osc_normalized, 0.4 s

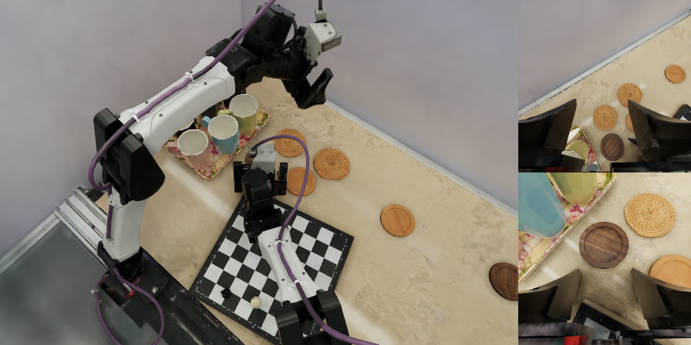R 404 209 19, 70 54 -47, 61 -79 0, 88. L 587 190 248, 74 -48 -47, -54 -84 -1, 88. Camera 142 -1 762, 32 27 -91, 62 -78 -1

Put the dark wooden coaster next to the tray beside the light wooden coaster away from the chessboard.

[0.016, 0.011, -0.055, -0.001, 0.000, 0.003, -1.00, 0.000, 0.000, 0.000, 0.000, 0.000, 0.000, -1.00]
